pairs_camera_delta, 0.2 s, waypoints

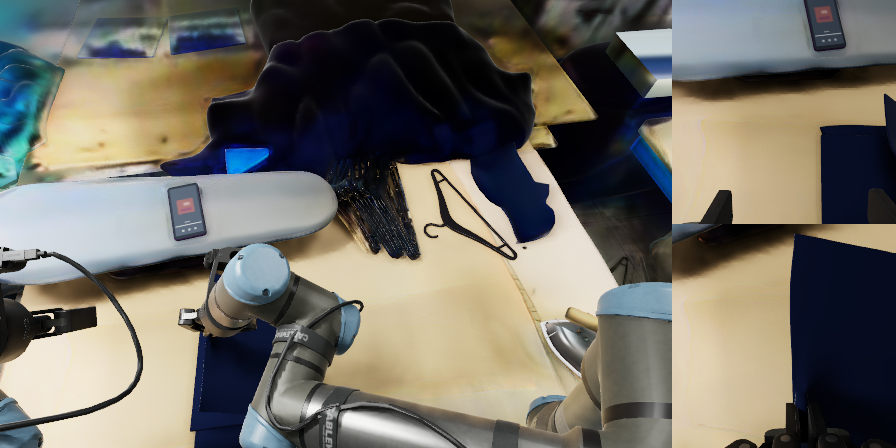R -228 192 783, -42 42 81, 91 16 39, 9. L -396 138 616, -5 12 99, 99 -12 7, 87. Camera 1013, 0 -57 -82

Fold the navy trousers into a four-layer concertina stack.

R: position x=-49 y=+57 z=+80 rotation rx=+0.8 ry=+6.0 rz=-4.2 grip=-9 | L: grip=+1
